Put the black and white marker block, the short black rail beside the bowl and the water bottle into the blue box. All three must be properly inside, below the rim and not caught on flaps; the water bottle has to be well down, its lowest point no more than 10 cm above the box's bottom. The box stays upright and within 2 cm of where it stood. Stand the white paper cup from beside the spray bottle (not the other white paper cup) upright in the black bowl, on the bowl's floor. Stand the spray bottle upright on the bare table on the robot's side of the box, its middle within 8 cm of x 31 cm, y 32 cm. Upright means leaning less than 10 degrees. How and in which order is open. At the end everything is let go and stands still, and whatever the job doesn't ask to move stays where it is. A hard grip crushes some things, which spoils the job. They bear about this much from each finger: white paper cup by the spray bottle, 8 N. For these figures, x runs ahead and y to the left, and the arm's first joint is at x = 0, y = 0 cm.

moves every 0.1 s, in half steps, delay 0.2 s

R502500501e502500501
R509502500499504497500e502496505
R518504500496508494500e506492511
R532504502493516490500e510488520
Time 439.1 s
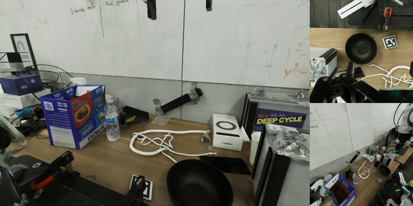C520 R511492317501599489409505541084e426416239

R547506502492522485500e514482531
R565508504490526480500e519476540
R575510504487530476500e523472550
R586510505487534472500e527468559
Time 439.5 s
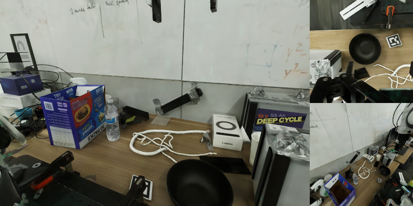C520 R515493317504599487413510548084e428414241

R593512508486536469500e530466567
R599514511486538465500e536466574
R603516515487540463500e541466581
R608520520489540462500e548468586
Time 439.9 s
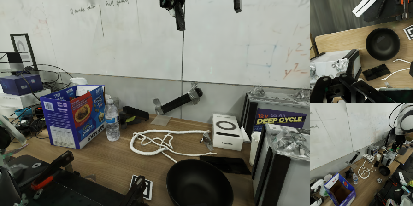C520 R526495318515597480425525561084e432410248

R610524525490540460500e552470591
R613530528493538459500e559474596
R614536536495536458500e563478600
R610542543500534458500e567482602
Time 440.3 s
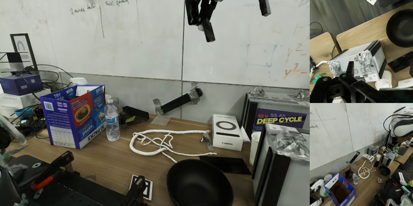C520 R540499321529591471445540573084e438406259

R608550548502532457500e572488602
R603558553506530459500e576496602
R596568558509528462500e580502602
R590578562512524464500e583508601
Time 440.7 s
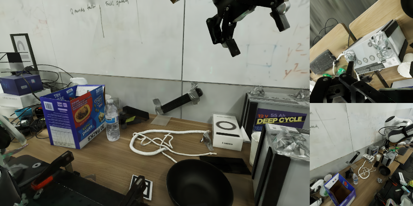C520 R554505327542584467467548581084e447404272

R581588567515522467500e584516599
R572598569521518470500e586522595
R562608571523516475500e586530591
R552616568525514479500e585536586
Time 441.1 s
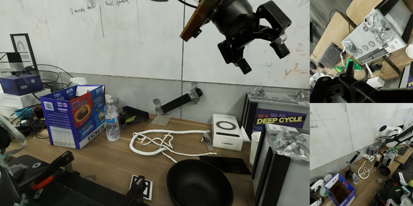C520 R565518336552579467485546588084e458406285

R539624567527514484500e585542582
R527630566529514489500e585546577
R515634562529512494500e582550569
R503636559530512497500e580554564
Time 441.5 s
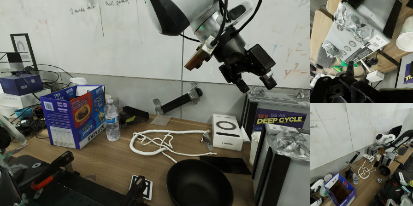C520 R570535345557578474496535594084e469411297

R493636552530512501500e577556558
R484634548531512505500e573558552
R476630542530512507500e568558547
R471622537529512509500e563558540
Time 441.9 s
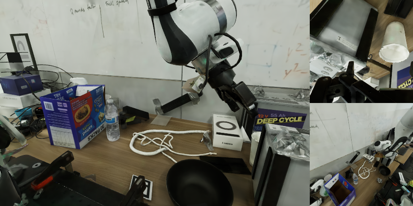C520 R568556353556581482502521598084e480418306

R465614532525512512500e558556536
R463606527525512514500e553554529
R463596522523512513500e548550525
R463584518519510511500e542546519
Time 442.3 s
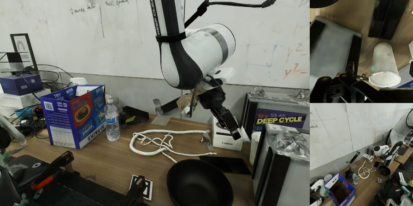C520 R561573357550586489508508599084e488425312

R466572515516508512500e537540515
R470558512515508511500e531534510
R477544511512506508500e523526507
R487530509508504506500e519518502
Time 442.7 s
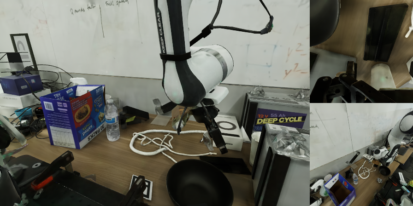C520 R555585359545589493513502599084e492431315

R492516507507502503500e513510500
R497508505505500503500
R498504504
hold
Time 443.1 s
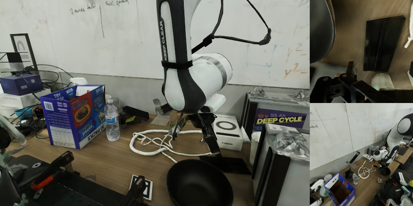C520 R554588359543590494515500599084e494433316

hold
hold
hold
hold
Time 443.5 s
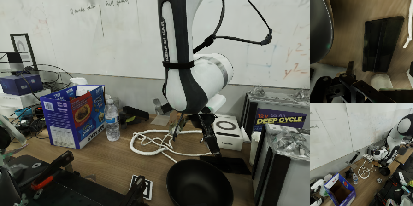C520 R554588360542590495515498599084e495434315

hold
hold
hold
hold
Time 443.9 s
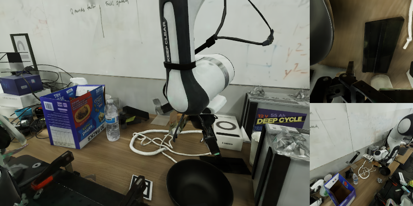C520 R554588360542591496515498599084e495434315

hold
R507516499500502500483
R513530500500502500483
R516538499500502500485
R516542499500502500494
R515538500
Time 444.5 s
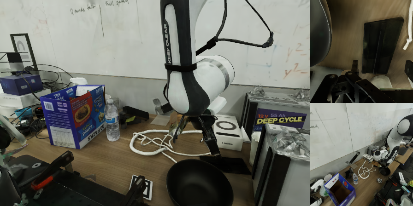C520 R554591360542591496515498599067e496436316

R513532500
R513526501
R511518501
R509516500
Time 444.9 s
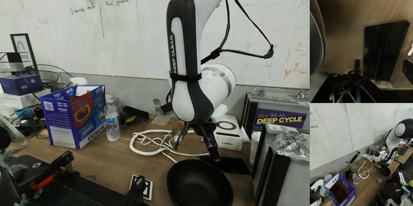C520 R556596360542591495516498599067e499440318

R507516499
R506518496
R504514495
R504510495
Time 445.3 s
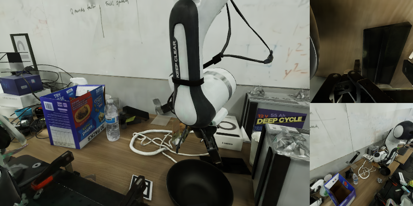C520 R556598360542591495516498599067e500442318

R504504497
R504502497
R504500497
R504500497
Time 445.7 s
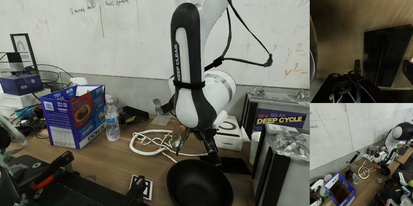C520 R556600360542591496516498599067e501443319

R504500497
hold
hold
hold
hold
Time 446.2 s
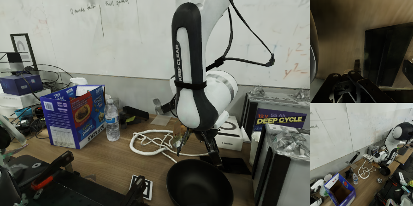C520 R557600359542591496516497599067e501443319

hold
hold
hold
hold
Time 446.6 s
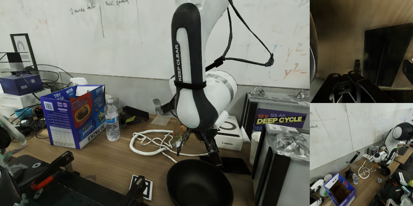C520 R557600360542591496516498599067e501443319

hold
R500504500
R500506500
R500510500
R500512500
R499514502
R499514502
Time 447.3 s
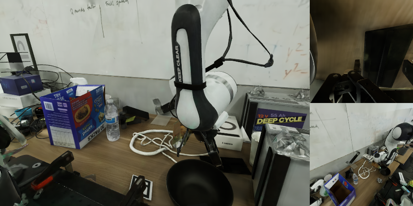C520 R557601360542591495516498599067e501444319

R499514502
R497518501
R496520500
R494524499
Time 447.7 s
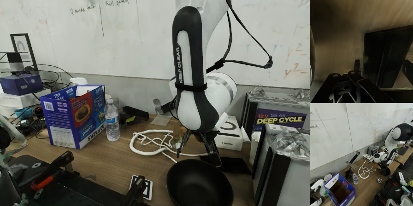C520 R557601360542590496516497599067e501444320

R493524497
R494524495
R494522495
R492522494
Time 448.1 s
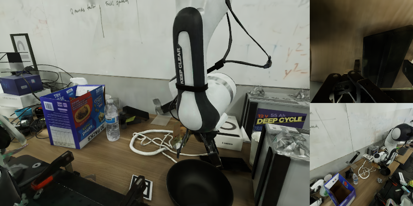C520 R557601361543590496516497599067e501445320

R492522494
R492522494
R492522494
R492522494
R492522494
R492522494
R492522494
R492522494
R492522494
R492524498502500501500
R493524501504500502500
R494524504506502501500
R494526508508502502500
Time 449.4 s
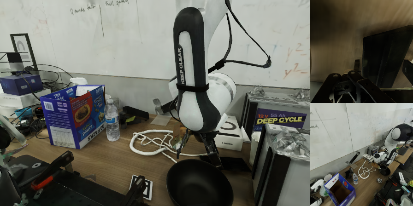C520 R557601361544590497516495599067e501445320

R495524511505500503500
R494524513
R494524513e520520490
R492524512e521518488
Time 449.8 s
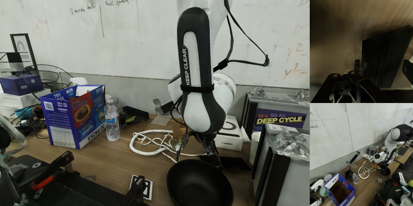C520 R558602362544590500516492598067e502446320

R492522507
R494520499
R495520497
R495520497
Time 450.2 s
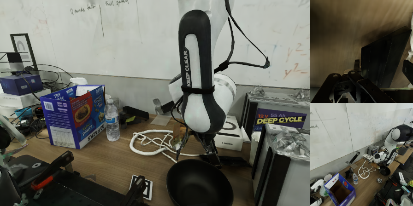C520 R558602364544590501517491598067e502446320

R495520497
R493518497
R493518497
R493518497
R493518497
R493518497
R493518497
R493518497
R493518497
R495520497500498500500
R494522499502498501500
R493524501504500500500
R493526501506502501500
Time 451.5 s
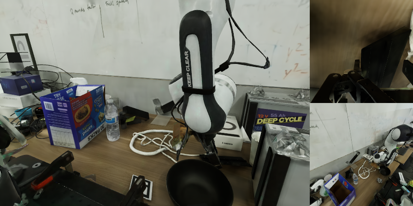C520 R558602364544590502515490598067e503447319

R494522499e531516472
R494520499e528514473
R494520499
R492518498
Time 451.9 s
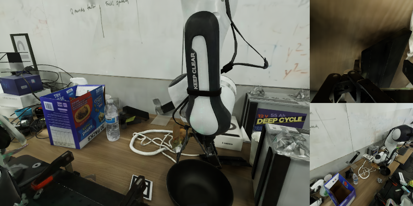C520 R558603364544590505516487598067e504447318

R492518498
R492518498
R492518498
R492518498
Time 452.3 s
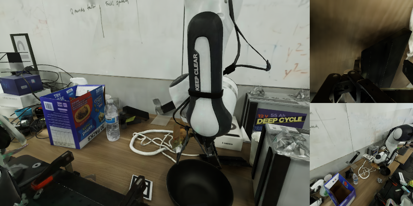C520 R558603364544590505516486598067e505448316

R492516498
R492516498
R492516498
R492516498
R492516498
R495514497493500501500
R495512497488500501500
R495512497488500501460
R493512497488500501460
R493512497491500500460
R494512495491500500490
R494512495493500501490
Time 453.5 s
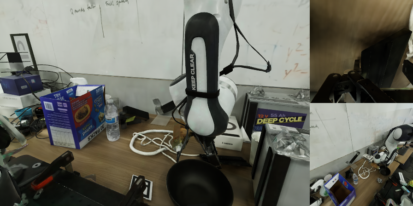C520 R558603365543590504516488598067e505448317

R494512495493500501490
R494512495493500501490
R494512495493500501490
R494512495493500501490
R486480496493500501490
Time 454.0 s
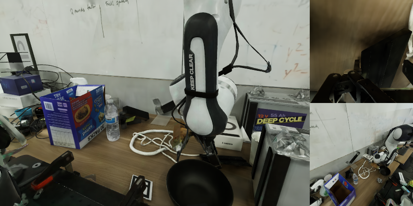C520 R558603365543590503516489598067e505448317

R481448498493500501490
R477416498
R473386496
R454370503498500499490
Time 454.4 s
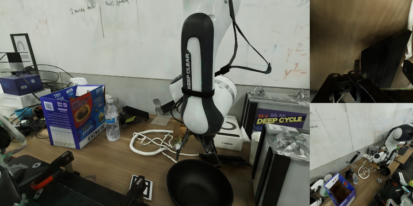C520 R556602366541591502517491598067e504445316

R433368506499500502490
R414384508499500506490
R404402508500500509490
R404418508500502509490
